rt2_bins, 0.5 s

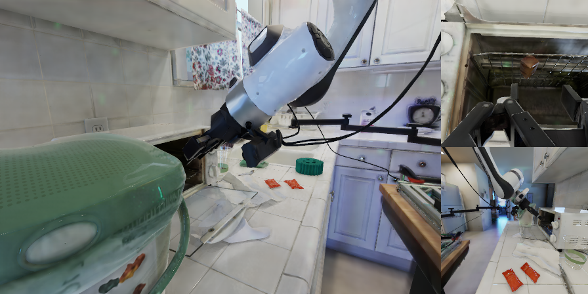R 644 151 149, 75 -18 -64, 23 97 -1, 52. Camera 416 589 287, 33 -92 -23, -94 -33 -2

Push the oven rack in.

0 128 128 129 128 128 129 103
